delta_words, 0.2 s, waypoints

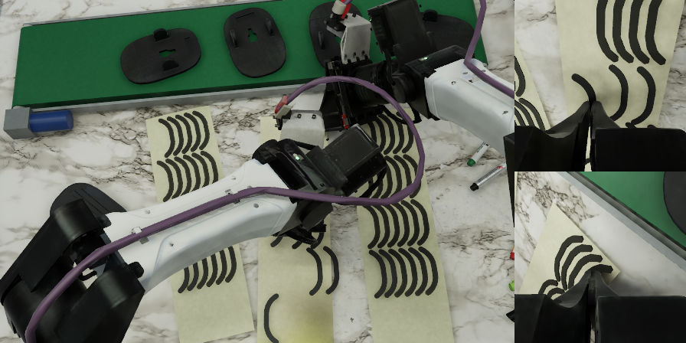R 17 834 425, -74 64 21, 65 59 48, 0. L -40 816 268, -15 90 40, 99 17 -1, 4. Camera 852, -9 92 38, 100 9 0

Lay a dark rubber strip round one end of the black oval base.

R right 2 down 8 near 4 tipnear 2 tipright 2 L left 2 up 24 tipaway 1 tipright 1 close 4
